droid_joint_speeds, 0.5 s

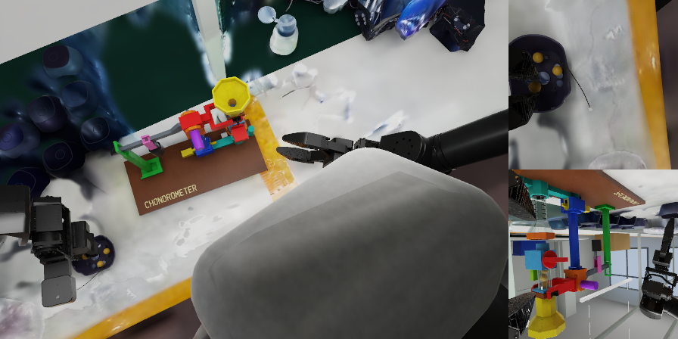R joints -62 -59 130 -104 37 11 -60, 323 -89 141, 50 86 8, -1 -8 100, 84. L joints -67 76 -95 -103 -44 -59 -67, 242 423 60, -19 27 -95, 14 96 24, 14. Camera 145 34 873, 19 -7 -98, -34 -94 0

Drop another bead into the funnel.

[0.00, 0.00, 0.00, 0.00, 0.00, 0.00, 0.00, 0.10, -0.04, 0.00, 0.06, -0.05, 0.10, -0.02, -0.07, 1.00]
